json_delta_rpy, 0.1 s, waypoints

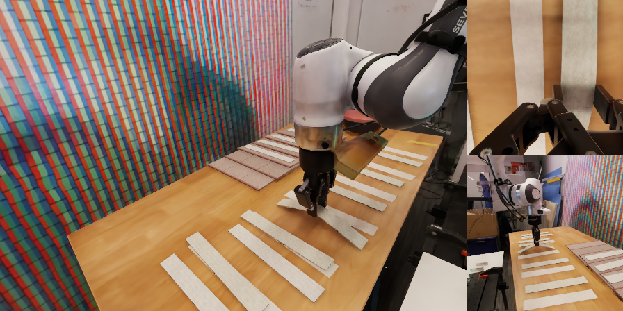R 404 272 45, -1 -8 -100, -3 100 -8, 33. Camera 187 673 396, 71 -56 -43, -65 -76 -9

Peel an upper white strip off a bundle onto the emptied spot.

{"arm": {"position": {"x": 5.4, "y": 9.8, "z": -15.2}, "rotation": {"roll": 0.7, "pitch": -0.9, "yaw": 0.4}, "grip": 0.00}}
